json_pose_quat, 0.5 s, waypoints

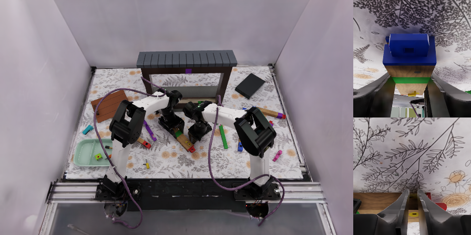R 244 -41 18, 0 0 -100, -77 -64 0, 12. L 281 39 21, -20 -16 -97, 64 -77 0, 40. Camera -179 23 949, 51 2 -86, 0 -100 -2
{"right": {"position": [0.244, -0.041, 0.018], "rotation": [0.001, -0.904, 0.426, -0.002], "gripper": 0.012}, "left": {"position": [0.281, 0.039, 0.021], "rotation": [0.043, 0.933, 0.337, -0.121], "gripper": 0.040}}

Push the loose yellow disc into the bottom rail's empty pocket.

{"right": {"position": [0.257, -0.057, 0.053], "rotation": [0.003, -0.906, 0.424, -0.006], "gripper": 0.040}, "left": {"position": [0.280, 0.045, 0.008], "rotation": [0.027, 0.933, 0.339, -0.115], "gripper": 0.000}}
